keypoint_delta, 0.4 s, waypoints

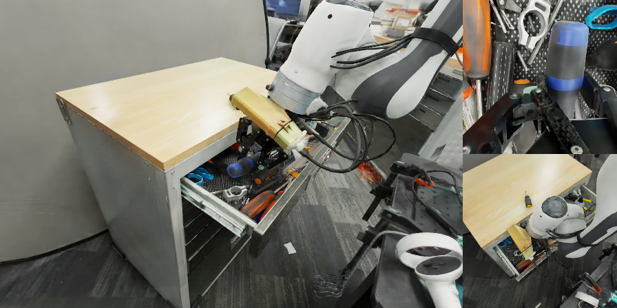R 62 321 417, -33 94 5, -72 -28 63, 36. Camera 253, 4 58 81, 100 -7 0

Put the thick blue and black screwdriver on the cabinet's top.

R475387514515497512558522454
